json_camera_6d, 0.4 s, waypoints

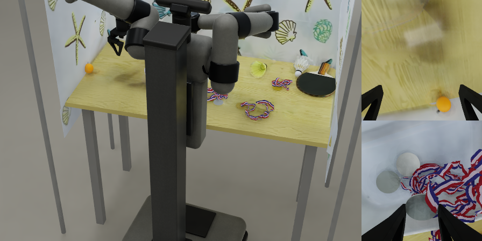R -9 -225 2323, -1 78 62, -65 -48 59, 37. L -226 -293 2342, 0 79 61, -52 52 -68, 89. Base. Camera 1332, 0 -79 -61
{"right": {"position": [-0.009, -0.225, 2.323], "rotation": [-0.758, 0.403, -0.513, -0.652, -0.477, 0.589], "gripper": 0.037}, "left": {"position": [-0.226, -0.293, 2.342], "rotation": [0.856, 0.315, -0.410, -0.517, 0.525, -0.677], "gripper": 0.089}, "base": [0.000, 0.000, 0.000]}

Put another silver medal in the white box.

{"right": {"position": [-0.049, -0.185, 2.355], "rotation": [-0.689, 0.446, -0.571, -0.725, -0.420, 0.547], "gripper": 0.049}, "left": {"position": [-0.226, -0.293, 2.342], "rotation": [0.856, 0.315, -0.410, -0.517, 0.523, -0.678], "gripper": 0.089}, "base": [0.000, 0.000, 0.000]}
